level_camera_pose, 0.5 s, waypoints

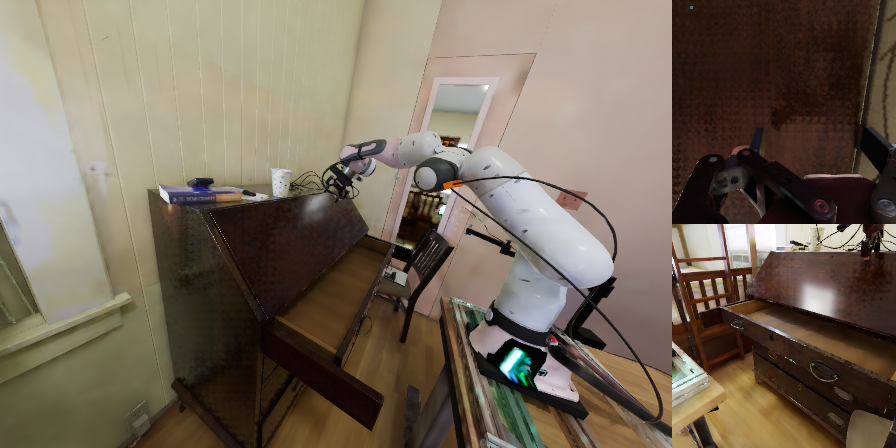R 0 205 1085, -43 88 21, -79 -48 38, 86. Camera 438, 5 32 95, 99 -16 0
R500551521457588521421452538086

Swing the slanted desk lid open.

R504555519457588521421452538086
